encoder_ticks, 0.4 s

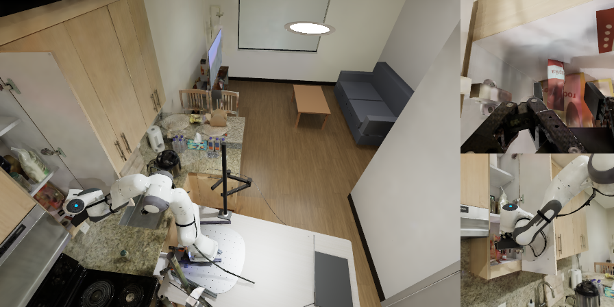R joints 14 4 -4 -113 -54 153 73, 717 81 724, 72 -27 -64, 35 94 0, 49. Camera -386 570 1858, 17 -70 -69, -97 -23 0
2204,2092,1997,759,1435,3784,2879,49

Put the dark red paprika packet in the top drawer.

2203,2099,1998,767,1440,3786,2872,50
